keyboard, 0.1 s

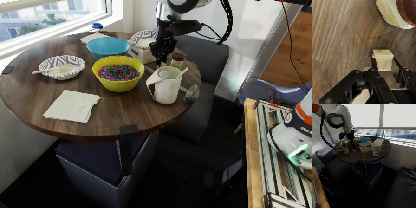R 57 326 637, -1 100 0, -73 0 -68, 30. Camera 364, 7 66 74, 99 -10 0

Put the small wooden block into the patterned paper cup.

> r15 x30
